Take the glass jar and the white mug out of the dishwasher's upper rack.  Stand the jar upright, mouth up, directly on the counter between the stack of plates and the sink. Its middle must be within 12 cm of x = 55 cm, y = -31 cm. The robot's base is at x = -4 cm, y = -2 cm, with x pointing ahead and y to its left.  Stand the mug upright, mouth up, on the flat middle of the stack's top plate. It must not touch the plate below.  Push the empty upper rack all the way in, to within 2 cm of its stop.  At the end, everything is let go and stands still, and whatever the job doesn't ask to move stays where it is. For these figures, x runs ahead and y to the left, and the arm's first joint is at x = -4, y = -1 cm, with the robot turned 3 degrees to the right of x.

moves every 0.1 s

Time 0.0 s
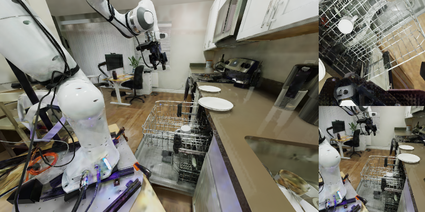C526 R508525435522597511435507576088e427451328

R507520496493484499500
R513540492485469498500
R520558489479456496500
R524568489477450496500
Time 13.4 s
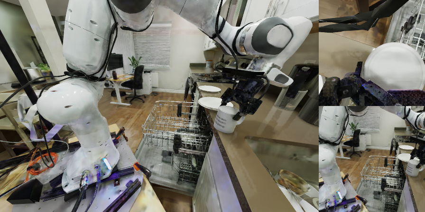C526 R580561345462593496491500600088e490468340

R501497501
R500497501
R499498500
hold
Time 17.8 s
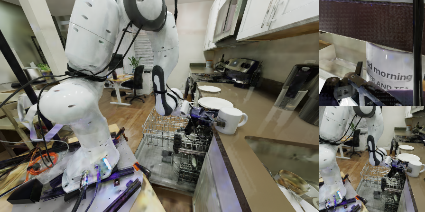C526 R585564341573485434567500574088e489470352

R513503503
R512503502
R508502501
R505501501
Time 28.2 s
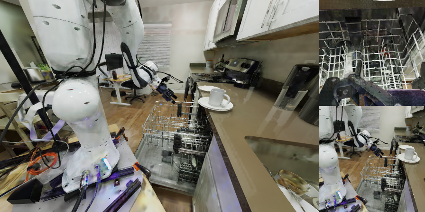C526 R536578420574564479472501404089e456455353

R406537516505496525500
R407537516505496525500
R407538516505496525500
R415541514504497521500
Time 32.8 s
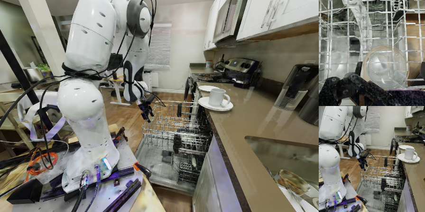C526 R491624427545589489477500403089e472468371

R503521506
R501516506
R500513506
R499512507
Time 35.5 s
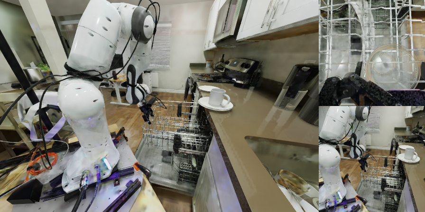C526 R492629429544589490477500403089e475472374

hold
hold
hold
R500501501500500500460
R500501501500500500460
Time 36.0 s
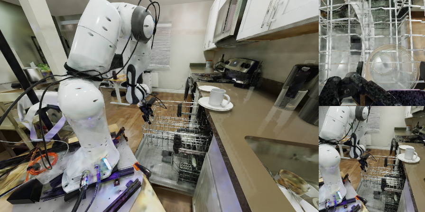C526 R492629429544589490477500403081e475472374

R500501501500500500460
R500501501499500500460
R500501500499500500460
R500501500499500500460
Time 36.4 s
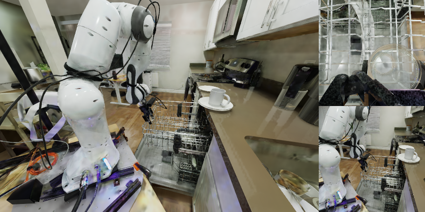C526 R492629429544589490477500403073e475472374

R500501500499500500460
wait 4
R507493499500500502490
R514486497500500504490
R519468496501500504490
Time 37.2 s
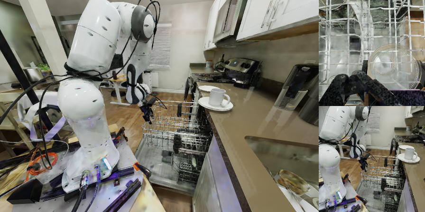C526 R493628428542590489477499403073e474471372

R522451496502500503490
R522426496503499503490
R519408493503499503490
R521398484503498502490
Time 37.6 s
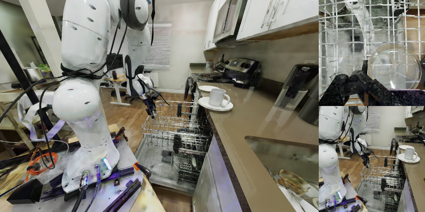C526 R498612430535593489476497403073e468463362

R526395474503498499490
R535401456502498497490
R542406443502498495490
R547411436502498494490
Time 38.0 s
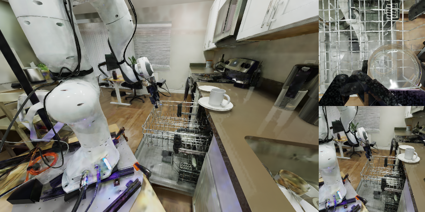C526 R507586421532594489477497403073e444452346

R549412433503499494490
R548414433502499495490
R545415435502500496490
R544421436502500497490
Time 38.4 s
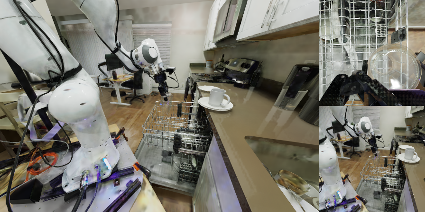C526 R522563402535593490477498403073e425451332

R545427436
R549437434502502499490
R553444434501503499490
R560452432501505500490
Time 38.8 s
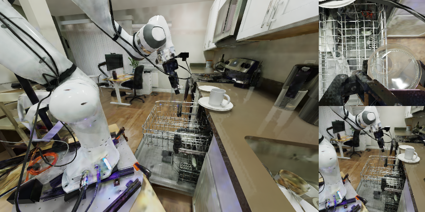C526 R536546383536593491475500403073e419453323

R567457428500506499490
R572463428499506499490e523494507
R575467430498506499490e532492512
R577476441498505499490
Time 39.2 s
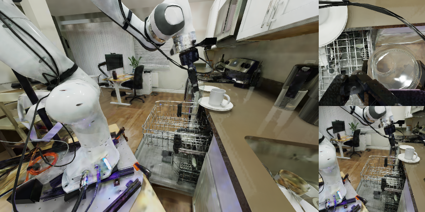C526 R553536363536593490470502405073e423452323

R578484451498503500490
R580492462
R583497470
R584501475
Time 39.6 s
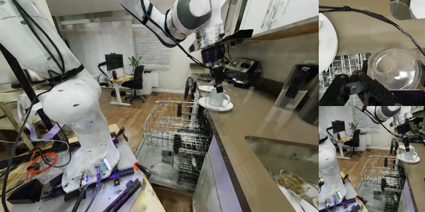C526 R572534352534593488468500405073e436450327

R584504478
R567514483
R550523487
R532525492
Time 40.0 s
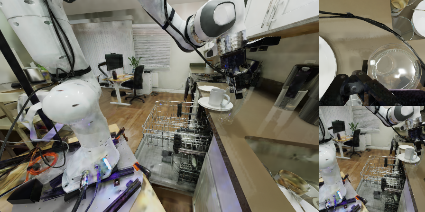C526 R587541348534593488468499405073e451451331

R520522494
R515513494
R512507493501501497490
R510504492501502497490
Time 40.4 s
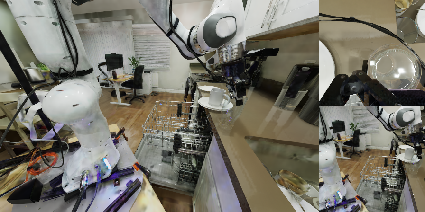C526 R589546349534593488469499405073e456452333

R508507491501502497490
R507507492501502497490
R507507491
R506506491
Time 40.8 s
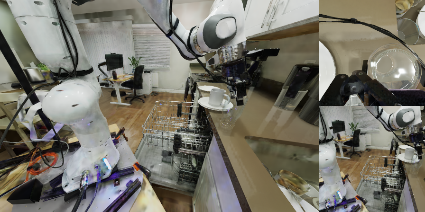C526 R590546349535593488469499405073e456452333

R505506491
R505506491
R505506491
R504506492
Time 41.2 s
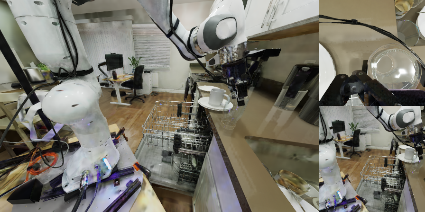C526 R591546348536593488468501405073e456452333

R502506494
R501506497
R499506498
R499506499
R499506499
R499503499
R499501499
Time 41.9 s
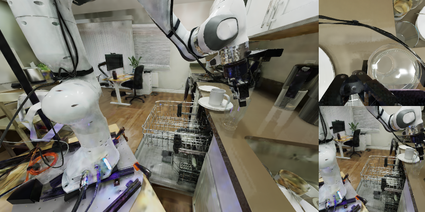C526 R592546347537592489467501405073e456452333

R499501499499500501516
R499501499499500501516
R499501499499500501516
R499499499499500501510
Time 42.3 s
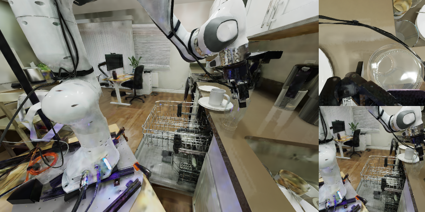C526 R591548346536593488467501406088e457452333

R500495500
R501493501
R501493501
R500493501
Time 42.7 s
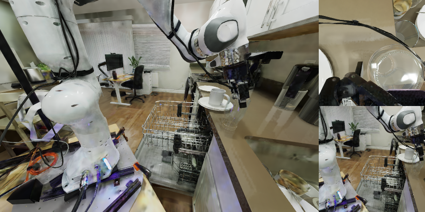C526 R592548346536593488467501406088e457452333

R499495501
R498496500
R497498500
R497499501
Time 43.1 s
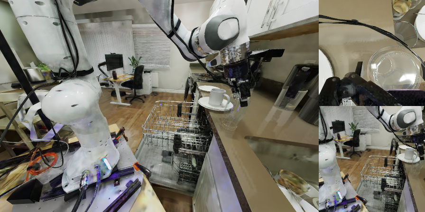C526 R592547346536592488467500406088e457452333

R490489504497500494500
R482478507495500487500
R477481510492501478500
R476489511495500479500
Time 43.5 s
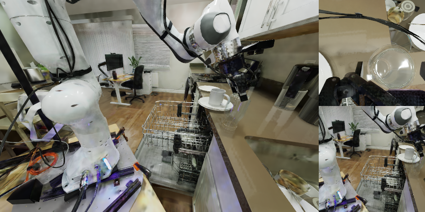C526 R590541347547586479466496406088e451451332

R475499510495501477500
R479506508498500480500
R483510506496501478500
R485514508497500479500
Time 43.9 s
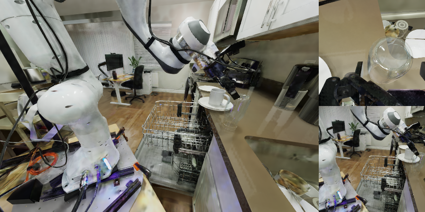C526 R586540348565571471464496407088e444450331

R485517508495500478500
R486517510497499478500
R487522508495500476500
R490519506496500479500
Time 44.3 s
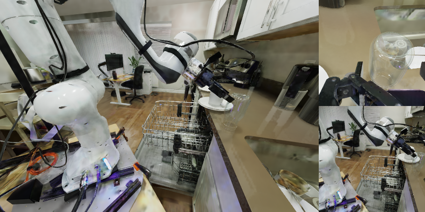C526 R584542350581549466463498407088e443450333

R492525507493501474500
R496532506491501471500
R499541506489500468500
R504549506491499475500
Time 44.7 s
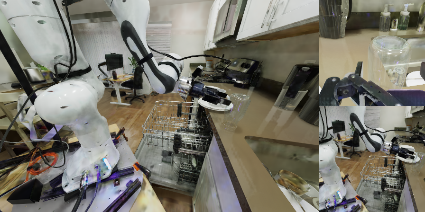C526 R584544350591514461460499408088e450451337

R510554504493499481500
R517547498496499490500
R521538494498500497500
R524528491
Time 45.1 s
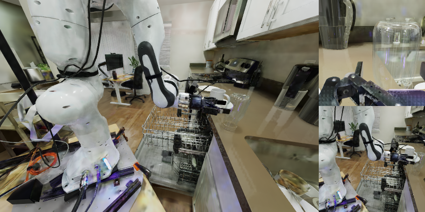C526 R588553350592497462462500408088e467455342

R525521488501501503500
R525518485501501504500
R524520484501501504500
R517523488501500505500
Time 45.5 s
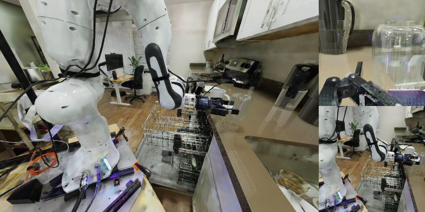C526 R595551347592494461461501408088e471457342

R510525492501500506500
R504526495502500507500
R501525496502500507500
R500524496502500507500
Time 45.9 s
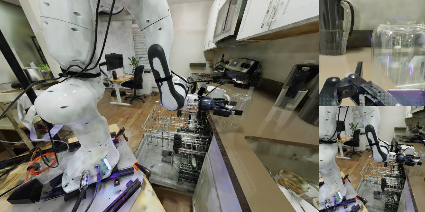C526 R597552347592494461461501408088e473458342

R499524496502500507500
R500520496501500506500
R500514496501500504500
R501507498
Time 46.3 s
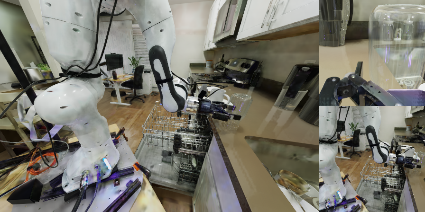C526 R597558346592500461461500408088e474459342

R500502499
hold
R500498501
R500498501
R499498501
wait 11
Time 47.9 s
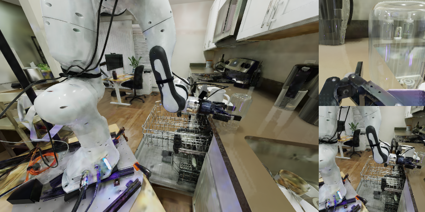C526 R597558346592500461461500408088e475459342

R499499500500500500460
R499499500500500500460
R499500500500500500460
R499500500500500500460
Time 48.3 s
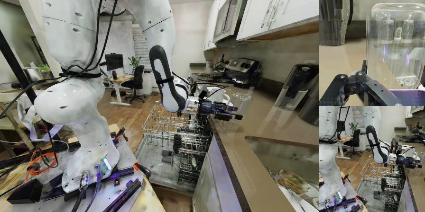C526 R597557346592500461461500408074e475459342

R499501500500500500460
R499501500500500500460
R499500500500500500460
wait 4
R499487500503500498490
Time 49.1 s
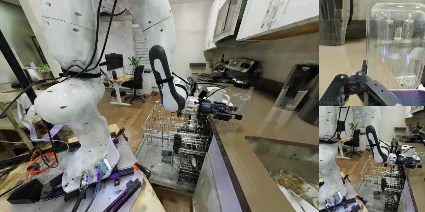C526 R597557346592500461461501408074e474458341

R500473500507500497490
R500468499522501489490
R500465498536503481490
R499471495551505474490
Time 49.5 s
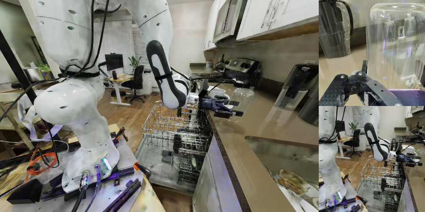C526 R597551346592500461463526411074e470457341

R498480495560506470490
R499485496565506468490
R500486496566507466490
R501486496566507464490
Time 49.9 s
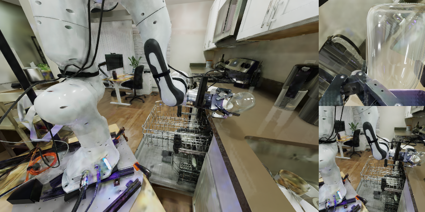C526 R595549346590500457476584450074e469456341

R502486496566508463490
R503487496566507462490
R504489495566507461490
R504492495565508460490
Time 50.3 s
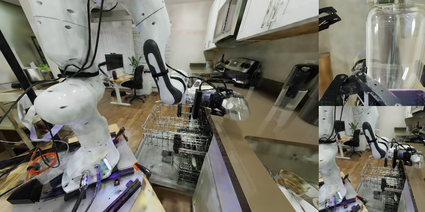C526 R594548346588500452510598518074e468456341

R504494494564508459490
R504497494563509458490
R504500494563509458490
R505503494560509459490
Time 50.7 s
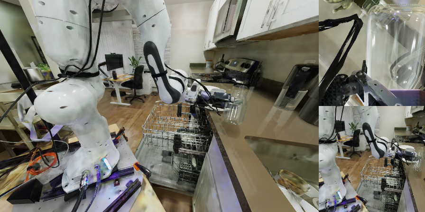C526 R593547345584499446545555570074e470456342

R505504494558509460490
R506509495542507471490
R507513495527506481490
R507516495513505489490
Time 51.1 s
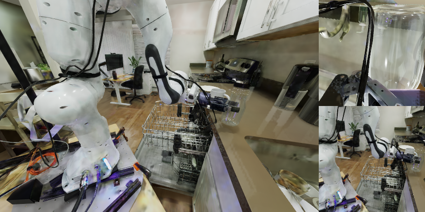C526 R593550344582501443556506582074e472458343

R507517495506505494490
R507515497502505497490
R508513498500504498490
R508509498499504498490
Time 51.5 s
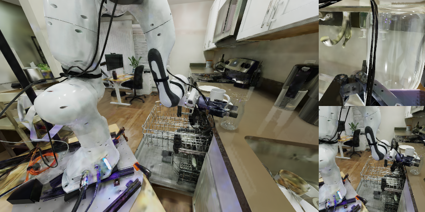C526 R593556344582501442558501582074e476460344

R507508498498504498490
R507506499498503499490
R506505499498503500490
R506505499498503500490
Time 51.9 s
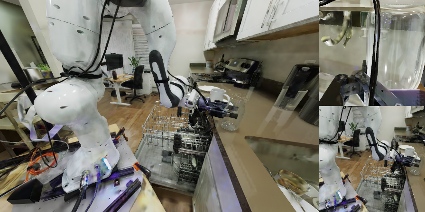C526 R593556343581500442558500581074e477460344

R506506499498503500490
R506506499498503500490
R506506499498503500490
R505506499
R504506499
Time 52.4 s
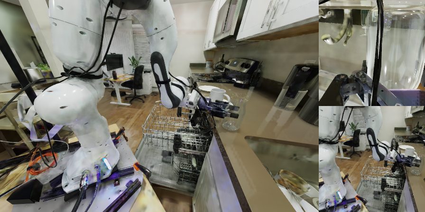C526 R594556343580498441559500580074e479461344

R502506499
R500506499
R499506499
R498506499
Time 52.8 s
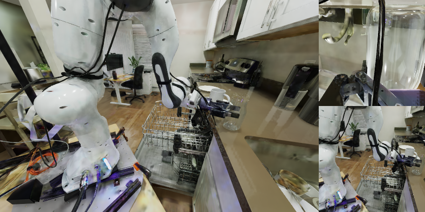C526 R595556344580498440560501580074e480462345

R498506499
R498506499
R498504499
R498501499
R498501499501499502515
R498501499501499502515
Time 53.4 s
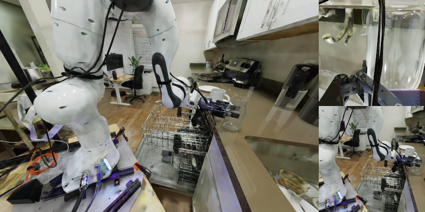C526 R595556343580498440561501580076e480462345

R498501499501499502515
R498499499500499501510
R499495500
R499493500
